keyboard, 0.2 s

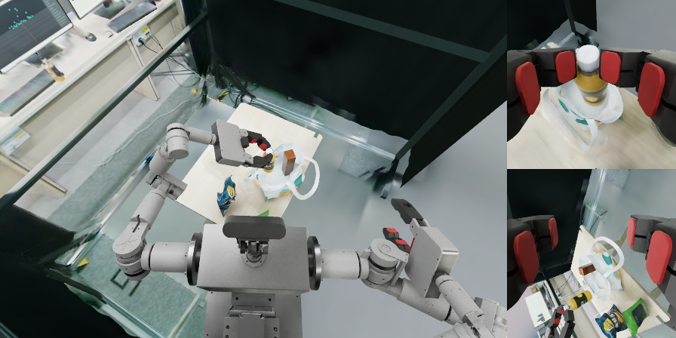R 511 936 291, 5 63 77, -6 77 -63, 106. L 60 1002 614, 74 64 18, 15 10 -98, 11. Camera 1346, -1 88 47, 100 1 0

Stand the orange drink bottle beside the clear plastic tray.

L> a5 r10 w1 x8
